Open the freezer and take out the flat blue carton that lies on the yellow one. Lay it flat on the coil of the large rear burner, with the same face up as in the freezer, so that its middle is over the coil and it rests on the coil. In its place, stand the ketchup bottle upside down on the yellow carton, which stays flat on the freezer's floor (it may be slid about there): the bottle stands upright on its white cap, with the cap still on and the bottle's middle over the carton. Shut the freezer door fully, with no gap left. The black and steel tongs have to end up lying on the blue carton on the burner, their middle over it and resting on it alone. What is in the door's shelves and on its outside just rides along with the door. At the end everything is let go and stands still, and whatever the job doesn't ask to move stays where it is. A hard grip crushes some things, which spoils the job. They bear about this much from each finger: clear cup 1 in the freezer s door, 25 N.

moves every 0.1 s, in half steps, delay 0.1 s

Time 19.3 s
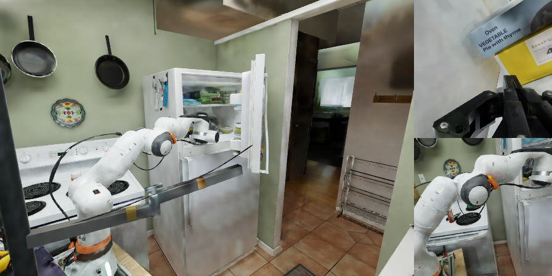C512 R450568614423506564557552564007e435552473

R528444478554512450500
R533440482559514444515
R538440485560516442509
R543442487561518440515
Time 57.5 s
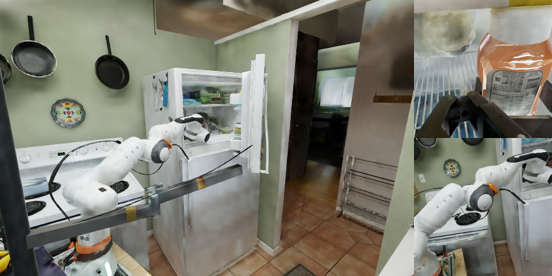C512 R440543634430469565432499427067e428567485

hold
hold
hold
hold
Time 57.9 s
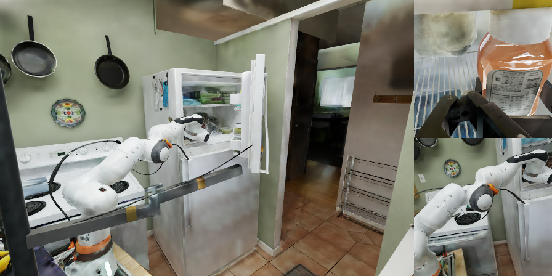C512 R440543634431469565432500427067e428567486

R501500498500498500520
R501498498500498500520
R501498498501498498520
R502496496498498499513
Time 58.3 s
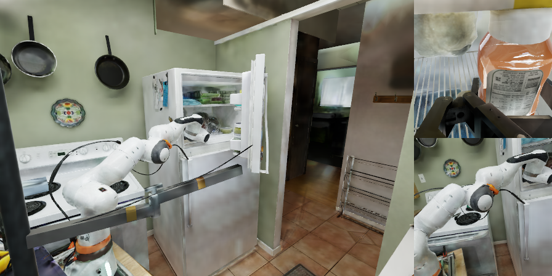C512 R440543635431468565431500427078e428568486

R522496477498498499505e511478485
R542498458
R562498438
R568498421
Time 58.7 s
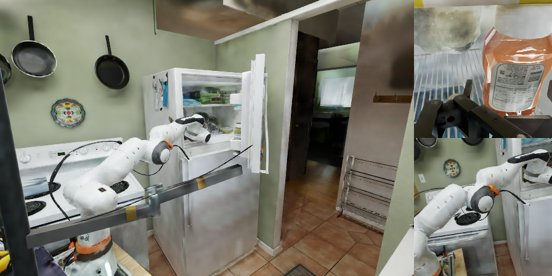C512 R444542633432468566430501428087e429568485

R566498410495498497500
R560496404493500497500
R558500386483512490492
R559504369474524486492
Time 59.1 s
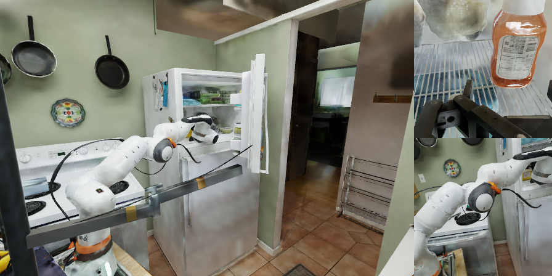C512 R457543624433469568429501430086e434561479

R563510346464536479487
R566516330457544478492
R568542316449552481486
R565578308447554486492
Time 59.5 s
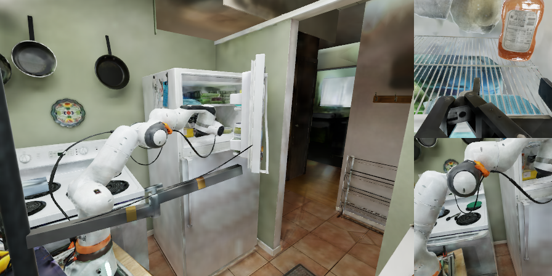C512 R471535609442484580419505442070e430541465

R557600297449552492484
R550600289452548493490
R540570287460542495481
R531542287467536496489
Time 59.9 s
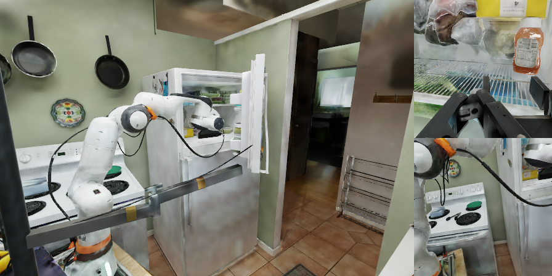C512 R485543586465509593407502464051e418522448

R519524304472530498484
R511520324477526502492
R502518359482522505490
R495520387486518507500
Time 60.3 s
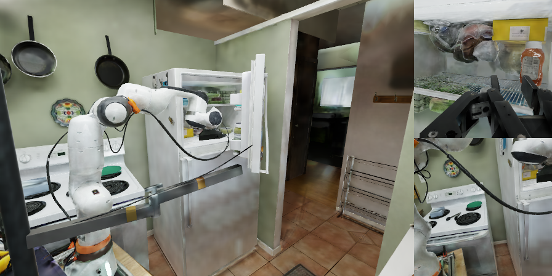C512 R493546562480523595402504478033e408515434

R488518422489512508500
R483518446493506510500
R482514463495504511500
R485514471495502511500
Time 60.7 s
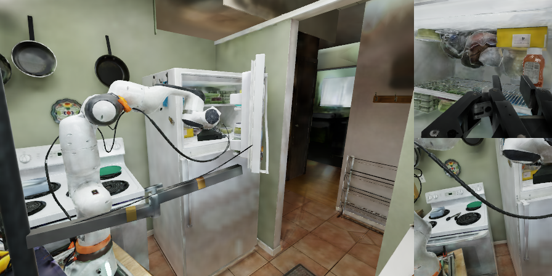C512 R494547554485526595402505483030e403513428

R486512474496502509500
R488508474498504510500
R488506474498502508500
R490502480499502506500
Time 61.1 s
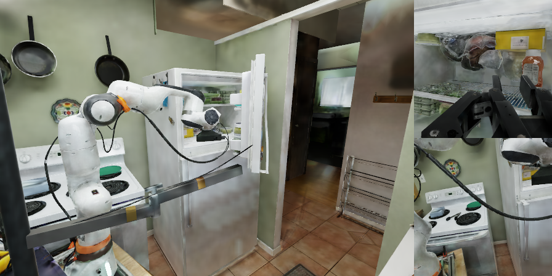C512 R493548552485527595401502484030e402512427

R493498488
R495498496
hold
R500502504
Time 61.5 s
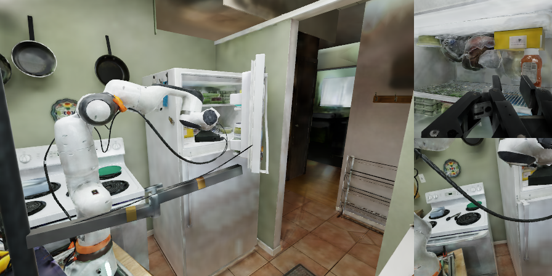C512 R492548550485527595401500485030e400512425

R502502505
R502502505
R502500505
R502500505
R502500505
R502500505
R502500505
R502500505
R502500505
R503498504
R503496504
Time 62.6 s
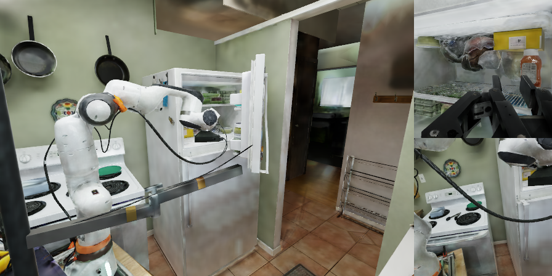C512 R492548550485528595401499485030e400512425

R504496502
hold
hold
hold
